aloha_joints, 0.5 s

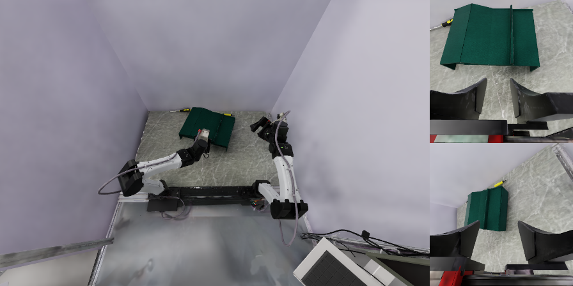R joints -3 54 61 -32 -7 33, 309 -278 313, 91 7 -42, -18 -82 -54, 87. L joints -56 77 50 -4 -36 -19, 283 44 192, 87 -25 -42, -28 -96 -1, 52. Camera -173 5 965, 51 -3 -86, -2 -100 3
[-0.981, 1.342, 0.867, -0.073, -0.637, -0.327, 0.60, -0.045, 0.947, 1.070, -0.558, -0.114, 0.583, 1.00]

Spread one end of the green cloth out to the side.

[-1.014, 1.453, 0.919, 0.039, -0.665, -0.311, 0.56, -0.045, 0.947, 1.070, -0.558, -0.114, 0.583, 1.00]
